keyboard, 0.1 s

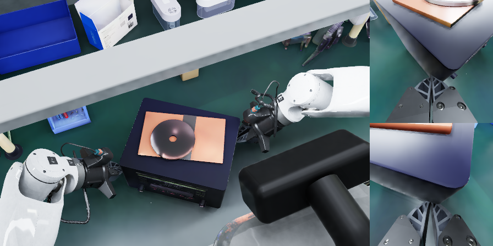R 151 892 444, -61 79 -9, -11 2 99, 0. L -166 874 346, 51 78 37, 58 1 -81, 0. Camera 951, 0 87 49, 100 0 0

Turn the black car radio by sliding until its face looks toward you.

R> a2 r2 w2 L> a1 r3 s4
